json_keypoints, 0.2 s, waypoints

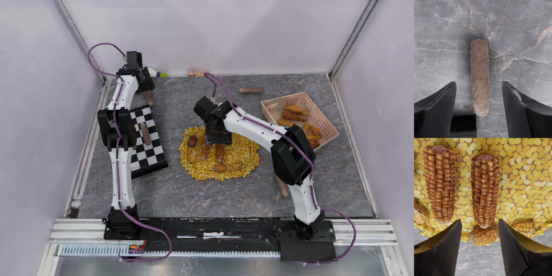R 314 -6 87, 32 0 -95, 0 -100 0, 44. L 615 331 61, 58 14 -80, 34 -94 8, 51. Camera -153 0 959, 49 4 -87, 1 -100 -4
{"right": {"points": [275.3, -6.4, 200.5, 313.5, 26.1, 86.9, 313.6, -38.0, 86.7]}, "left": {"points": [545.1, 314.7, 156.7, 627.0, 298.0, 63.6, 603.1, 364.6, 57.7]}}

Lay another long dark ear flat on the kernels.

{"right": {"points": [271.1, -28.2, 246.1, 313.0, -2.7, 131.9, 304.8, -67.0, 132.9]}, "left": {"points": [545.3, 315.3, 156.7, 627.5, 297.3, 63.8, 603.4, 365.3, 57.5]}}
